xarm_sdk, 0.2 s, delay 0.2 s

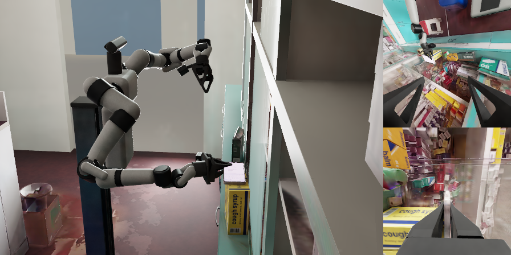R 468 -298 1074, 95 30 0, 0 0 100, 11. L 354 44 1283, 11 -60 -80, 17 80 -58, 88. Camera 456 -1762 1758, -8 94 -34, 100 9 0
right.set_servo_cartesian([467.7, -298.0, 1074.4, 89.9, 0.3, 107.5])
right.set_gripper_position(105)
left.set_servo_cartesian([354.2, 43.6, 1283.5, -144.1, 10.9, 176.0])
left.set_gripper_position(834)

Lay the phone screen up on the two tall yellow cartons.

right.set_servo_cartesian([467.7, -298.6, 1073.5, 89.9, 0.3, 107.5])
right.set_gripper_position(344)
left.set_servo_cartesian([354.1, 43.3, 1283.4, -144.1, 10.9, 176.0])
left.set_gripper_position(850)
